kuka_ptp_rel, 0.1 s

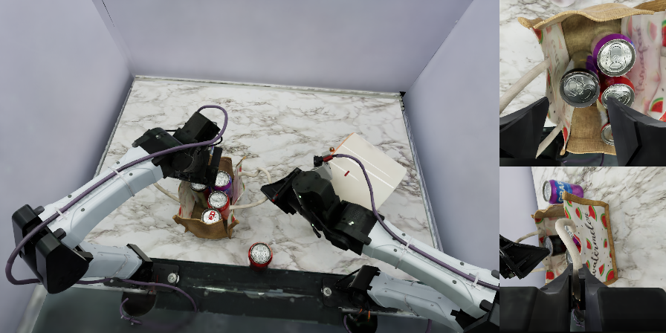R joints 55 61 44 -15 18 74, 217 -30 200, 70 48 -52, -13 -63 -76, 9. L joints -35 79 72 -61 -12 -25, 246 163 176, 42 -4 -90, -13 -99 -2, 73. Camera -83 5 855, 48 2 -88, 8 -100 2

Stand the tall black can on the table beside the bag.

R: GRIP(5.6)
L: PTP_REL {A1 -0.03, A2 0.12, A3 0.33, A4 -0.27, A5 -0.11, A6 0.00}
L: GRIP(71.2)
